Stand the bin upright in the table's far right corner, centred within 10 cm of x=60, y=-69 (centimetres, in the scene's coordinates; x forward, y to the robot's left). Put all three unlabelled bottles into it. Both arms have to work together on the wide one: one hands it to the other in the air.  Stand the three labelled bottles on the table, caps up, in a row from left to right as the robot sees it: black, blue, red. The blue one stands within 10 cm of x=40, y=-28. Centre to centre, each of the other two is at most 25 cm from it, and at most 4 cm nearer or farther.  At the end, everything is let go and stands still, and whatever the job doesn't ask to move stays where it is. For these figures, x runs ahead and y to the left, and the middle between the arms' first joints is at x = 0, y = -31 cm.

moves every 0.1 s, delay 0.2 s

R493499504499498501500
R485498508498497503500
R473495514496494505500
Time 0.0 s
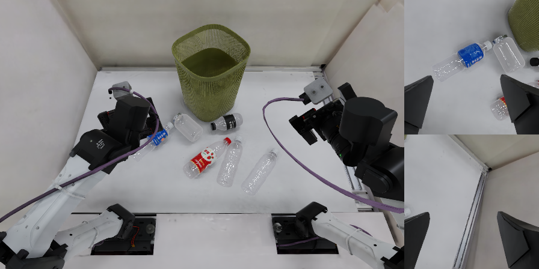C560 R576621341496535594572436527090 L450649346481554582594487531090

R462490519495491508500
R463484516497491509500
R461481515497491511489
R459483513497491512489
R456478514497490514492
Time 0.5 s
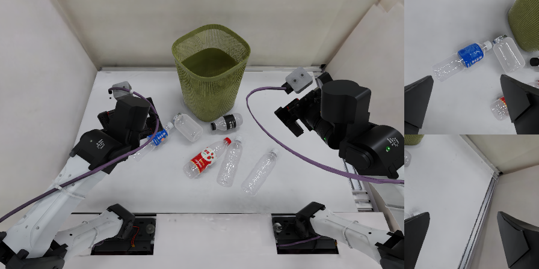C560 R566623348490544589570440538089 L450649346481554582594487531090

R466481509499492511500
R466484510497492511491
R463485510497491511491
R456480514497490513493
R464483510498492510500
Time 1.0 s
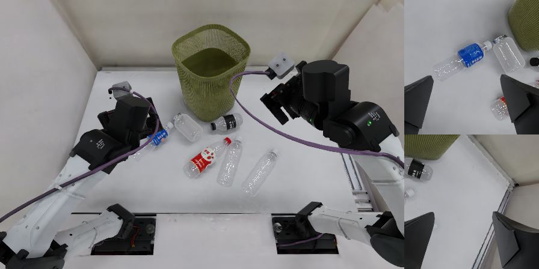C560 R553621355478549584572449548071 L450649346481554582594487531090

R463485509497492510500
R462484509497491511500
R455481513497490513500
R450483516496489513500
R449486515495489512500
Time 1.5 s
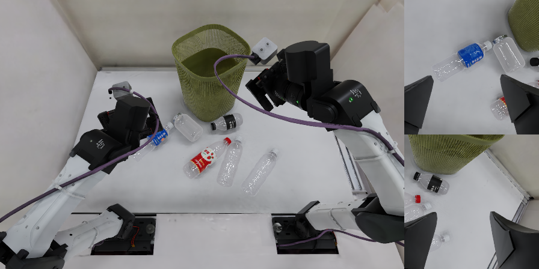C560 R541619361468551580571457556071 L450649346481554582594487531090

R449486514495488513500
R450487513495488513500
R450488512495488513500
R450488512495489513500
R450491512496489512500
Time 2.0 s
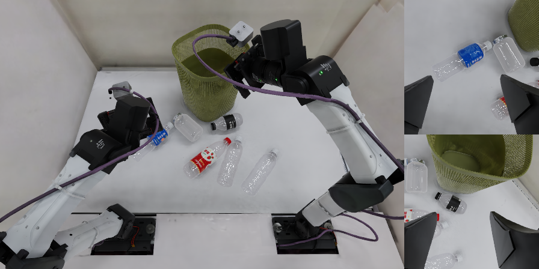C560 R524619370454553571568469566071 L450649346481554582594487531090

R450494512496489512500
R451496511496489512500
R464493505497491510500
R468494503498492509500
R473494500499493508500
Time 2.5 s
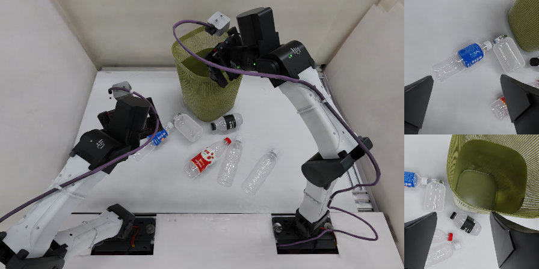C560 R507622380441552562563482575071 L450649346481554582594487531090

R472492502500494508500
R473493503500494508500
R476491502501495507500
R481492500501496506500
R483489498502496506500
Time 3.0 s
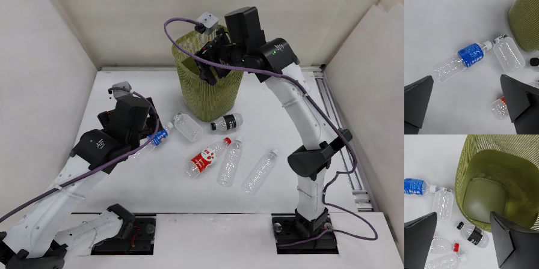C560 R500626383437553557560487579071 L450649346481554582594487531090

R484488498502496506500
R484487499502497506500
R483488500502497506500
R484490500502497506500
R486491497502497505500
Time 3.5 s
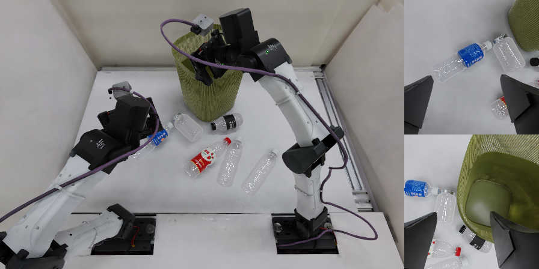C560 R497627384436553556560488579071 L450649346481554582594487531090

R488489496502497505500
R488488496502497505500
R489488496502497505500
R489488496502497505500
R489488497502497505500
R490488497503498505500
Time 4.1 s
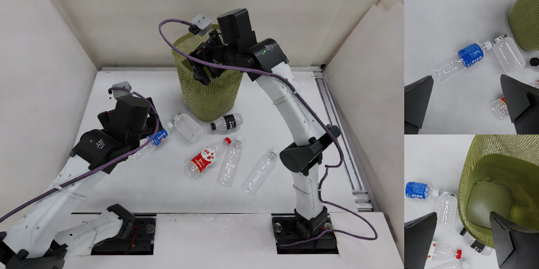C560 R496628385435553555559489580071 L450649346481554582594487531090

R493488499503498504500
R496491500503499503500
R500495500
R502496500
R503498499
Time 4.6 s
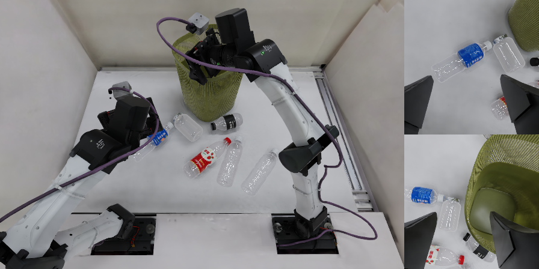C560 R493626384432549554557490581071 L450649346481554582594487531090

R504500498
R504500498
R504499498
R504494498
R504493498
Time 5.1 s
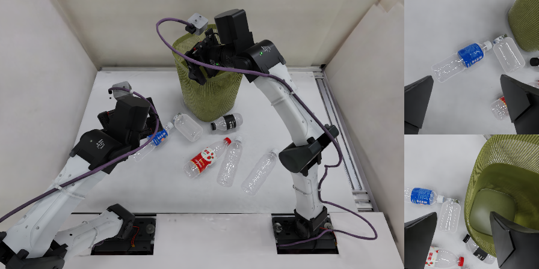C560 R492627385432549554557490581071 L450649346481554582594487531090

R503495498
R503498499
hold
R501503501
R500504502
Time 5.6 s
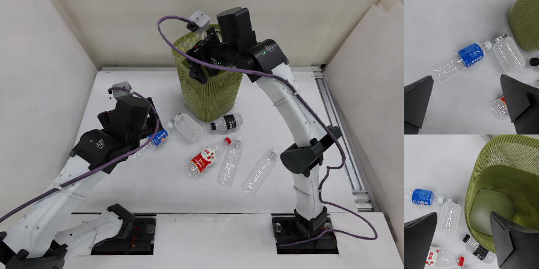C560 R493624384431547555557490581071 L450649346481554582594487531090

R500504502
R496511504498501499500
R493517507498502498500
R487527511497502498500
R482537515497503498500
R478544519497502499500
R476545520
R477535519
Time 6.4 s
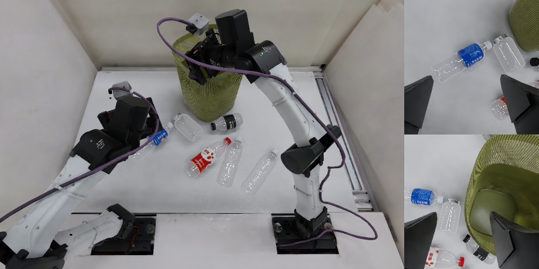C560 R492628385432549554558491581071 L450649346481554582594487531090

R478528518
R482522514
R485519510
R488516507500501499460
R489516506500501499460
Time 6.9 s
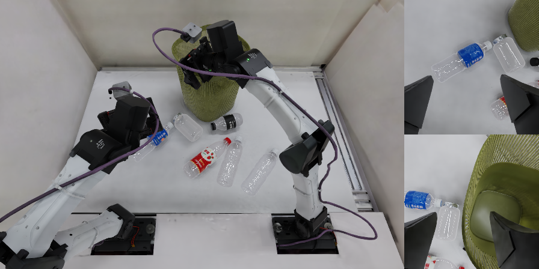C560 R488636389432549554558491581071 L450649346481554582594487531090

R490517505499501499460
R490517505499501499468
R492516505498501499472
R495513503498501499488
R496512500
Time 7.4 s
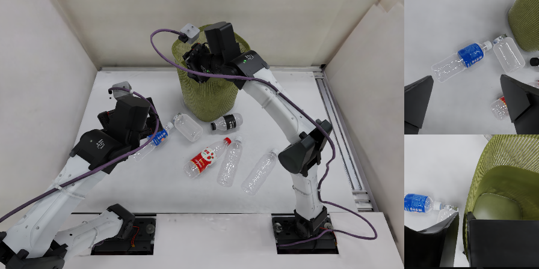C560 R486637390432548556559490580009 L450649346481554582594487531090

R497511500498499498500
R497511500498499498500
R497508499498499498496
R498504499498499498496
R499501499498499498496
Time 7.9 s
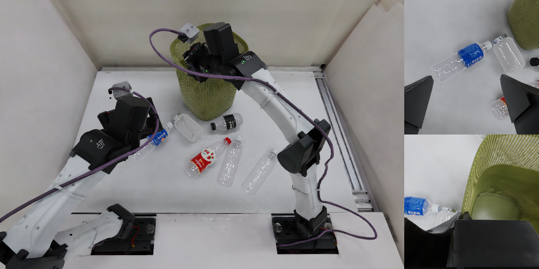C560 R486637391433547557560490579005 L450649346481554582594487531090

R501498497497499498496
R504495495497499498496
R505492494498499498496
R507486492499499499496
R508480491501499500496
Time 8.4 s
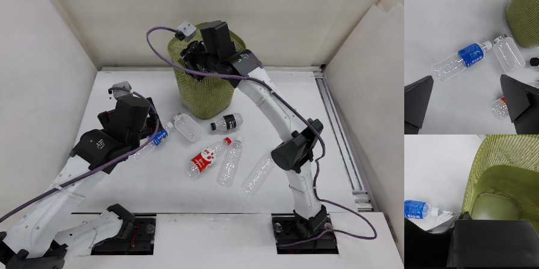C560 R484637393432547557560490579005 L450649346481554582594487531090

R509474490502499501496
R509467490504499503496
R509467490504499503496
R509468490504499503496
R509468490504499503496
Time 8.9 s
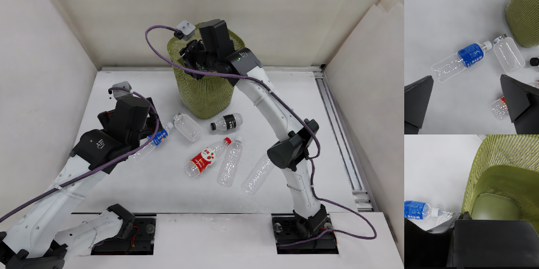C560 R483637393433547557560490579005 L450649346481554582594487531090

R509468490504499503496
R509468490504499503496
R509468490504499503496
R508469491505499503496
R507471494505500504496
R505472496506500504496
R505473496506500504496
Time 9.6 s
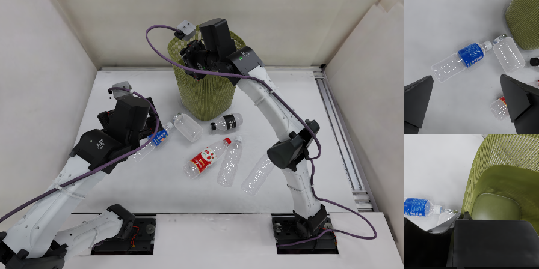C560 R484636392433549556560491580005 L450649346481554582594487531090

R503475499507500504496
R501479503507500504496
R498486507506500503496
R496493510505500502496
R495499510504500501496
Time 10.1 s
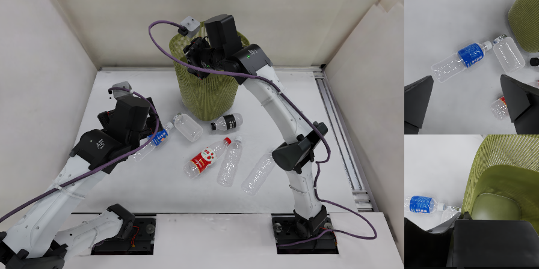C560 R486630388431547556559492580005 L450649346481554582594487531090

R496500509503500501496
R496500508503500500496
R497502507
R498505506
R499509503
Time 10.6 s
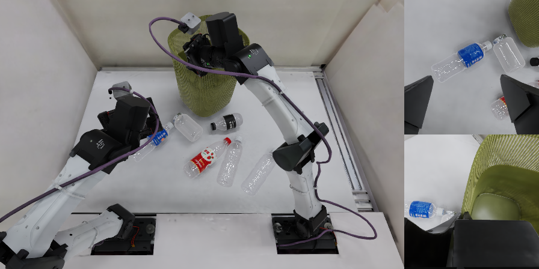C560 R485627389430542558560490580005 L450649346481554582594487531090

R500510501
R501507500
R501506500
R501506500
R501505499
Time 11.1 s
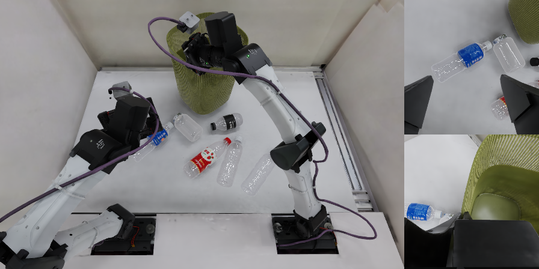C560 R485628390430542558559489580005 L450649346481554582594488531090

R502503499
R502502499
R502502499
R502502499
R502502499
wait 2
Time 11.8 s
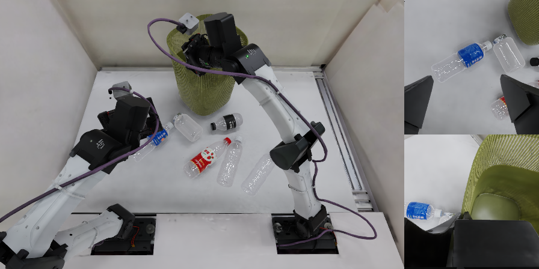C560 R485629390430544557559489580005 L450649346481554582594488531090

hold
R507497504501501500496
R514494508502502500496
R526491515503504500496
R537486519504506500496
R539481519505506500496
R543470515507507501496
R543462510508506502496
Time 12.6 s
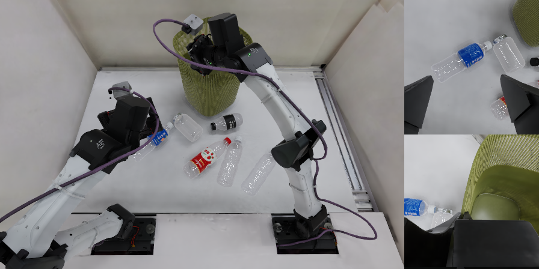C560 R490633395434547559562489578005 L450649346481554582594488531090

R546460506508507502496
R536463501507505502496
R537469499505505502496
R540474501504506501496
R546480502503507501496
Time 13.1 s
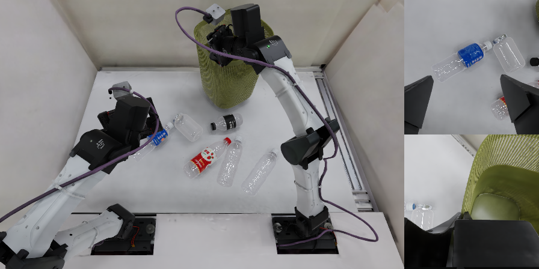C560 R506629402440545566569486571005 L450649346481554582594488531090

R538479501503506501496
R540480499503507501496
R539478498504507502496
R544481496503508502496
R534478495504506502496
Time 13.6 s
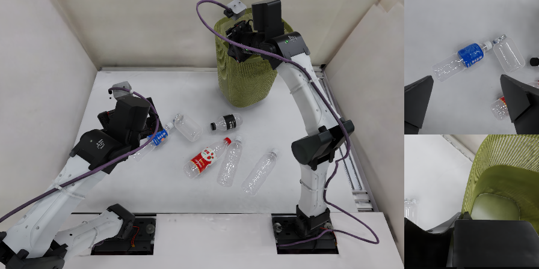C560 R522629406448549571575487564005 L450649346481554582594488531090

R536478497505507503496
R538481498505508503496
R544487496503509503496
R534485496503507503496
R536485497505508503496
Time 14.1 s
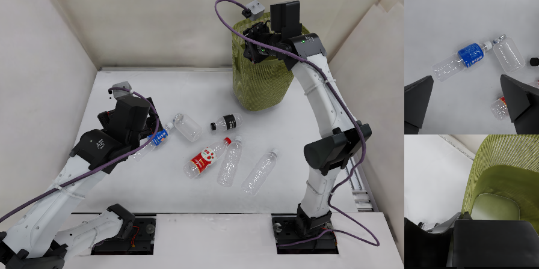C560 R535631405455551573580488559005 L450649346481554582594488531090

R535486496505508503496
R540491493504509503496
R531487494504507503496
R531486497506507503496
R528486497506507503496
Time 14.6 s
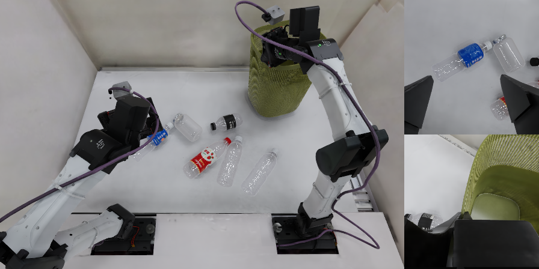C560 R550634404463554576586489550005 L450649346481554582594488531090

R526488496506506503496
R523488495505506503496
R518485497506505503496
R514487497505504502496
R510487497505503502496
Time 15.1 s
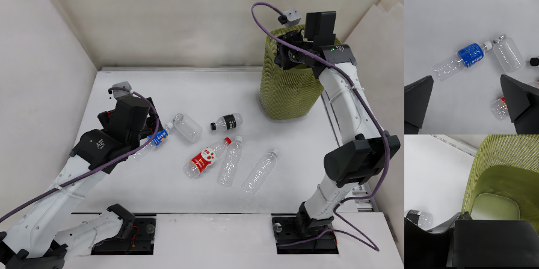C560 R561636404469553579590489543005 L450649346481554582594488531090

R510487497505503502496
R511488497505503502496
R511489496505504502496
R511489496504504502496
R509489496504503502496
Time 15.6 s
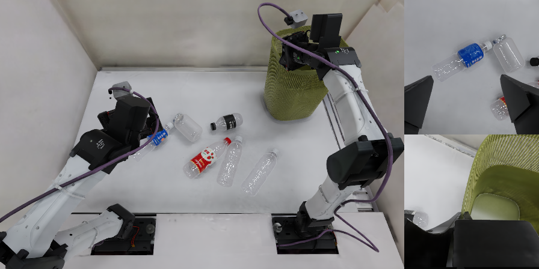C560 R566636404471552580591489540005 L450649346481554582594488531090

R507489497504502502496
R504489497504502502496
R502489496503501502496
R501489496503501502496
R501489496503501502496
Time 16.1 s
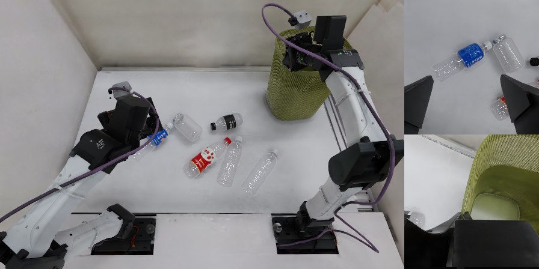C560 R568636404473552581592489538005 L450649346481554582594488531090

R501489496503501502496
R501489497503501502496
R501489498503501502496
R500492500502501502496
R499496501
R499500502
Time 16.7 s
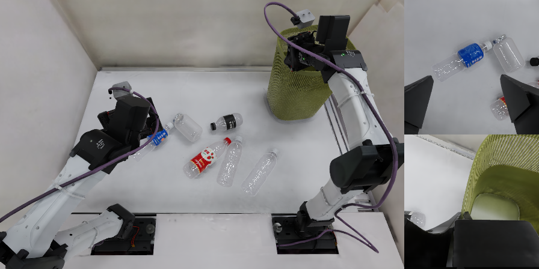C560 R569634403473550582592489537005 L450649346481554582594488531090

R499502502
R499501502
R499501502
R499502502
R499502502
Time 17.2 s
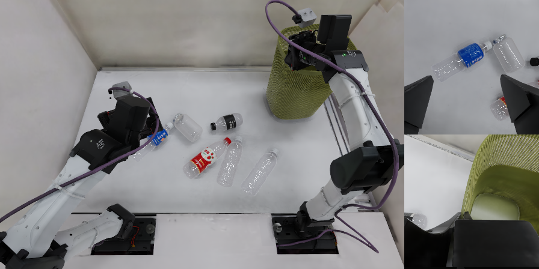C560 R569633403473549583593489536005 L450649346481554582594488531090

R500502502
R500502502
R499502501
R499502501
R500506501
R501510500
R501514500501500500496
R500517498
R501513496
R501506494
R501508493
R501510493
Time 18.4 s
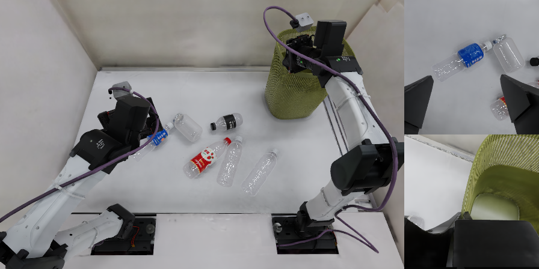C560 R568637404473547584592489536005 L450649346481554582594488531090

R501513493
R501513494
R501513495497500500496
R501513495496500499496
R501513495496500499540
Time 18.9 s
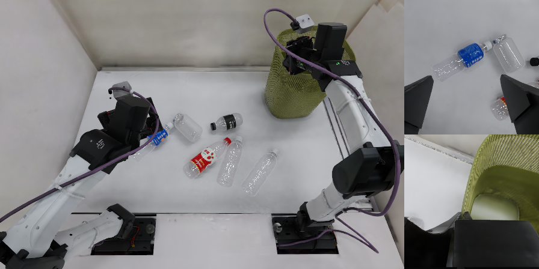C560 R568637404473545585593488536005 L450649346481554582594488531090

R501513495496500499540
R501515494495500500540
R501520491492500500540
R501520490491500500540
R501515491493500500528
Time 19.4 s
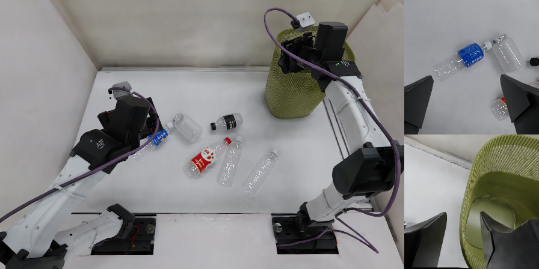C560 R568636405472542587592486536051 L450649346481554582594488531090

R501512492494500500506
R501510494495500500500
R500505496497500501500
R500501498
hold
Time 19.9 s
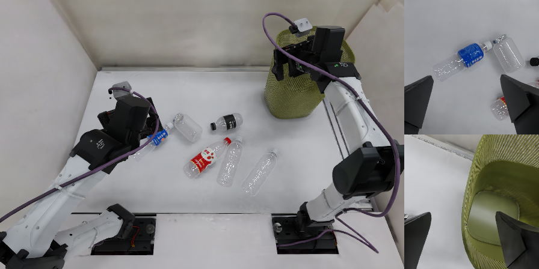C560 R569640403473547584592488537086 L450649346481554582594488531090

R499498500
R498498500
R498498500
R498498501
R499499501
hold
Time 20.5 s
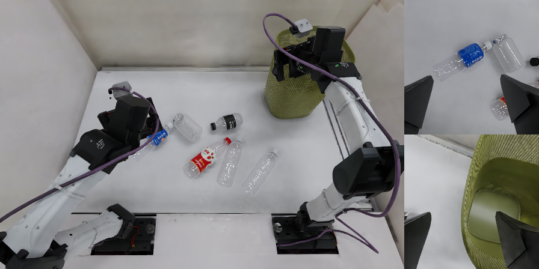C560 R569640402472548583592489537086 L450649346481554582594488531090

hold
R500493497 L506503504498498499500
R502486492 L512507507496496499500
R503477486 L523513514492493498500
R505470482 L530513518490490496500
R504469484 L525506516493490495500
R503469485 L524507515493488495500
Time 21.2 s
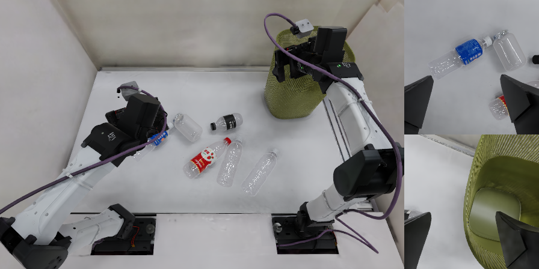C560 R569639400472549583592489537086 L455653349479560577594490533090

R501474484500501501500 L524509513493486495500
R500477484 L529510515492486495500
R498475477498502504500 L531516517490485496500
R495474470497504507500 L529519515489485496500
R493473464496505509500 L529518514489485496500
